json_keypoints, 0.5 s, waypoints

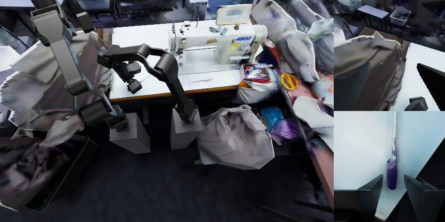R 224 107 43, 7 -13 -99, -86 -51 1, 39. L 321 290 321, 71 27 -65, 35 -94 0, 85. Camera -237 -32 774, 36 -4 -93, -11 -99 0
{"right": {"points": [215.5, 122.5, 161.4, 249.0, 122.0, 42.5, 198.4, 92.1, 42.9]}, "left": {"points": [236.4, 257.9, 399.3, 339.8, 240.9, 320.6, 302.6, 339.4, 320.9]}}

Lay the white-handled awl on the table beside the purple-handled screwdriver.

{"right": {"points": [192.7, 40.8, 183.8, 226.2, 44.3, 65.0, 178.3, 9.9, 65.1]}, "left": {"points": [236.5, 257.9, 399.4, 339.8, 241.0, 320.5, 302.6, 339.5, 320.9]}}
